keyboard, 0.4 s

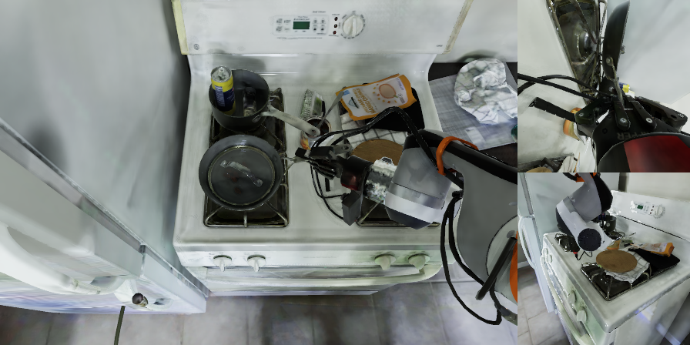R 105 711 403, -84 23 50, -26 -97 0, 10. Camera 833, 0 90 44, 100 0 0

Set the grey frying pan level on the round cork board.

> r1 x10
